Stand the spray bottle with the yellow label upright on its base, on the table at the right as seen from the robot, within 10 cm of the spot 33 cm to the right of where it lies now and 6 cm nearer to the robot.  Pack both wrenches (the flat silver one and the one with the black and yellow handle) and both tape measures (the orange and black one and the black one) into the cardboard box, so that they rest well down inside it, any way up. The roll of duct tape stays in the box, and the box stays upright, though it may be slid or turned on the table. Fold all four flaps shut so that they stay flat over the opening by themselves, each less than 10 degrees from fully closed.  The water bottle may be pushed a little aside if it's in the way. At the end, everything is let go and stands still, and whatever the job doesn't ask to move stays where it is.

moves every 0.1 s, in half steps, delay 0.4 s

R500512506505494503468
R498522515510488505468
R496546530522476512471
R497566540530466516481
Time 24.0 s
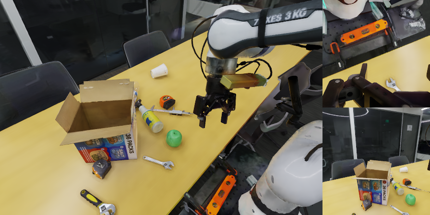C542 R546618358497591458411478460090e615523293

R499572540532462516490
R500568535532462516500
R500552527525470514500
R500538521520476513500
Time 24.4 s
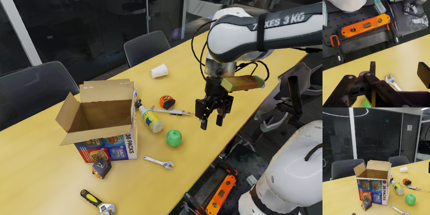C542 R545621361496593463415477453063e615523293

R501520512513484509500
R502508508510490507500
R501500504507494504500
R501498504506496505500
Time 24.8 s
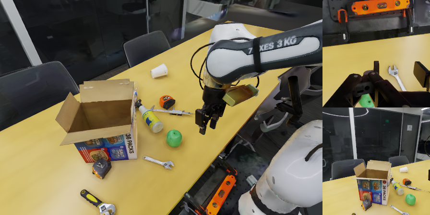C542 R545631366495597475425480437058e616523293

R501496502506496505500
R501498502504498505500
hold
hold
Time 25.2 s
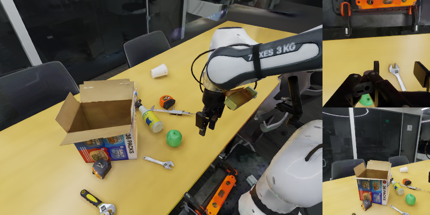C542 R545633367494597478428481434058e616523293

hold
R498500499500498500500e501500504
R485506492495496504500e499494517
R467512480490492509500e498488536
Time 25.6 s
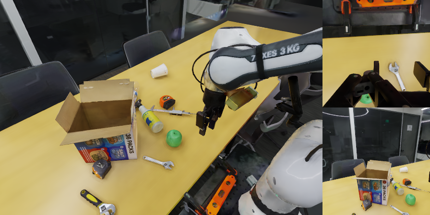C542 R545633368493597479429480433058e618524293

R446520466481488514500e494480558
R425528451475486520500e485472584
R410536441467484522500e469464607
R402544435462482521500e450460623
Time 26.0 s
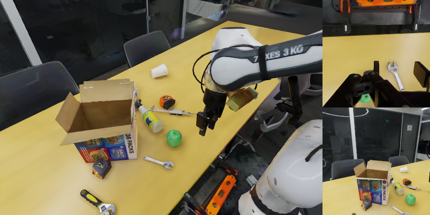C542 R544633367492597479430479431058e619524293

R401552433462482519500e429458635
R403562432461484518500e405460638
R409572439465488514500e380464633
R418582447471490508500e356470621
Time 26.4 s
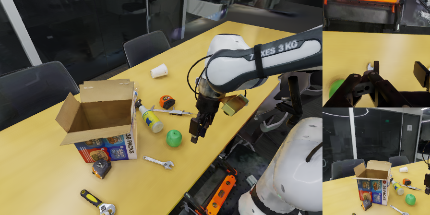C542 R534636359483593468440464429058e621522302

R430596460478494502500e334476603
R443608475489496497500e315484579
R455620494500498492500e302494549
R469626515512498490500e295502518
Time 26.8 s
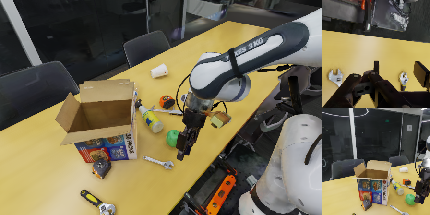C542 R521644345476583449452444432058e613519319

R480626539523498487500e296512485
R489620562534496488500e304520455
R492608579542496488500e315528431
R489590597552494491500e330534404
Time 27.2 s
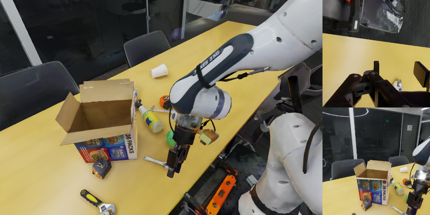C542 R513658337475578442455438436058e595516331

R483570620563490494500e345540374
R474546639572488498500e363544350
R464516642573486500500e387548341
R456490634570484503500e415550344
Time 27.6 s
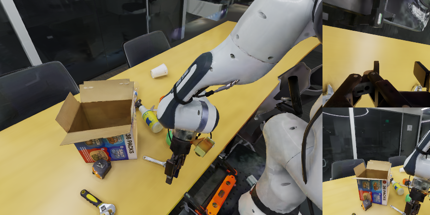C542 R513672340479584451454447429058e574518329

R450468621564486506500e439548355
R447456605557486509500e458546371
R449450588548488509500e472540389
R452454570540490507500e480536410
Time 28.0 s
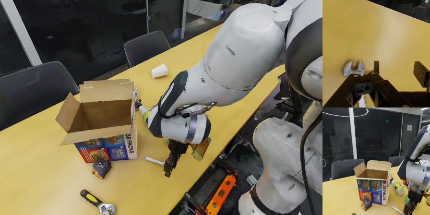C542 R512679355480595476458470415058e559521315

R459462554529494506500e485528434
R468474539520496505500e487522456
R473480529514498504500
R476484524510500505500
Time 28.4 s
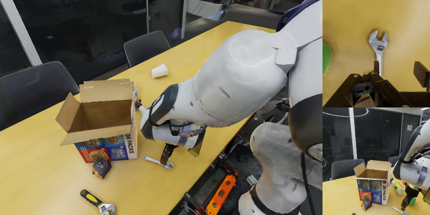C542 R507674367478598499464491407058e554525299

R475486520508500506500
R474488518506500507500
R474488518506500507500
R477490515506500505500
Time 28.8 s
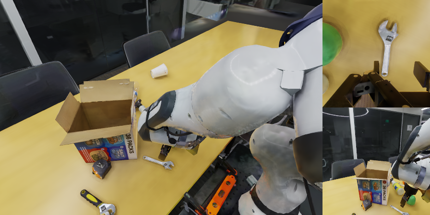C542 R506672370478597506466498406058e554527293

R486494510
R493498506
hold
hold
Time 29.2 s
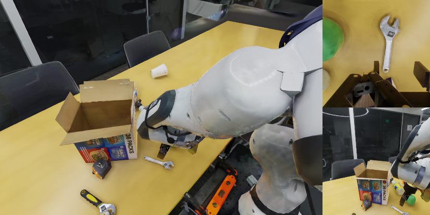C542 R504671372476597507466499406058e553528293

hold
hold
hold
hold
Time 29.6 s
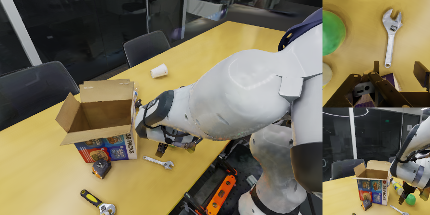C542 R502670373475596509466500406058e553529292

hold
hold
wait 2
R498516501
R498532501
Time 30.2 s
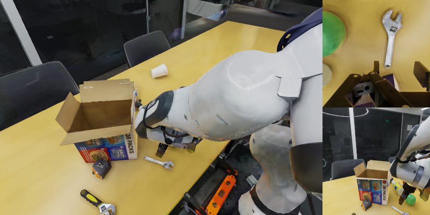C542 R503670373476597509466500406058e552529292

R497562503
R495586510
R493594512
R492596515
R492582515
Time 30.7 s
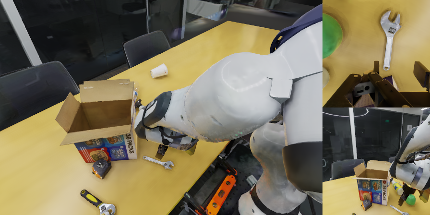C542 R502673372475596508466499406058e550530293

R494568514
R495548512
R496534509
R500520506
